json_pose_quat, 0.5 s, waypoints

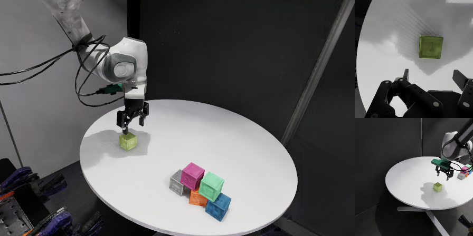R 550 11 106, 0 3 -100, 100 5 0, 88. Camera 105 -494 517, 74 50 -45, 60 -79 11
{"arm": {"position": [0.550, 0.011, 0.106], "rotation": [0.009, -0.689, -0.725, -0.009], "gripper": 0.088}}

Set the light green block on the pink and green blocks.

{"arm": {"position": [0.556, 0.052, 0.079], "rotation": [0.001, -0.696, -0.718, 0.002]}}
